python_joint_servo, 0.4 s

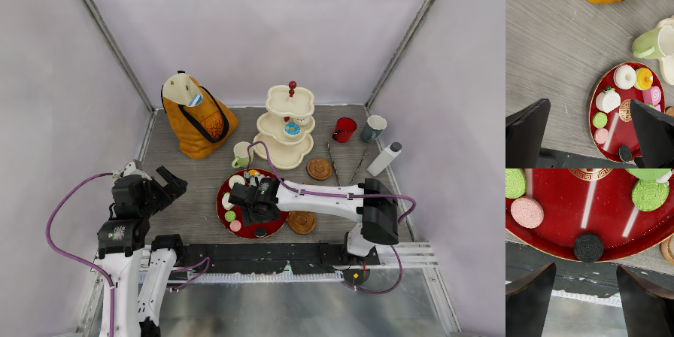R joints 71 99 76 -58 12 59, 107 10 105, 24 9 -97, 21 -98 -4, 65. L joints 3 26 46 -56 2 -34, 175 289 217, 80 1 -60, 36 -81 47, 86. Camera -116 16 854, 50 2 -87, -1 -100 -2
right.servo_j([1.245, 1.730, 1.334, -1.011, 0.209, 1.032])
right.gripper.move(0.065)
left.servo_j([0.060, 0.462, 0.802, -0.972, 0.039, -0.601])
left.gripper.move(0.086)

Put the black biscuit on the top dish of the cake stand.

right.servo_j([1.275, 1.768, 1.347, -1.068, 0.162, 1.077])
right.gripper.move(0.064)
